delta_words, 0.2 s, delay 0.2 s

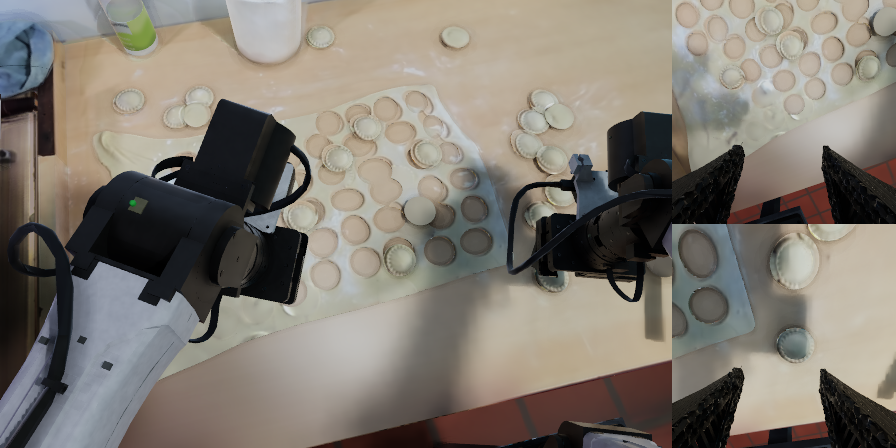R 287 623 207, -3 99 11, 100 4 -7, 64. L -84 516 170, 3 97 25, 98 2 -19, 64. Camera 696, 0 92 38, 100 0 0

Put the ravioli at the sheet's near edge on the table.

R right 12 down 25 away 10 tipaway 1 cw 3 tipright 2 close 1 L right 126 down 87 away 48 tipnear 5 cw 11 tipleft 1 close 1
